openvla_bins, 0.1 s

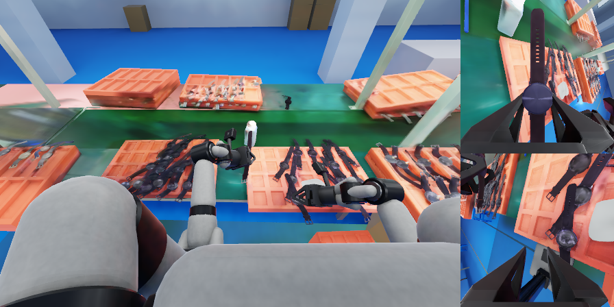R 240 153 652, -59 23 78, 81 20 55, 37. L 73 23 724, 64 7 76, 75 -28 -60, 43. Base. Camera 683, -2 -70 -72

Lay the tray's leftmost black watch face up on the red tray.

132 131 128 128 139 118 108 131 130 132 126 117 137 91 128 128 128
